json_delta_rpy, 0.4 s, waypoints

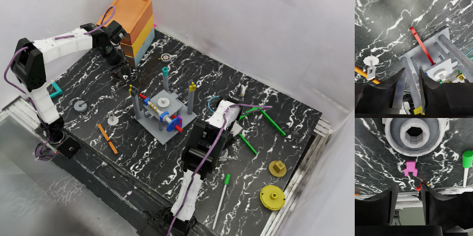R 296 -229 67, -22 3 -97, -20 -98 1, 43. L 339 208 147, 28 -17 -94, 78 -53 33, 24. Camera -167 -423 1105, 42 31 -85, 60 -80 1

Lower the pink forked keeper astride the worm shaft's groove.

{"right": {"position": {"x": -4.4, "y": 0.4, "z": 0.8}, "rotation": {"roll": 0.6, "pitch": 1.7, "yaw": -0.5}, "grip": 0.49}, "left": {"position": {"x": 0.1, "y": 0.0, "z": 0.1}}}
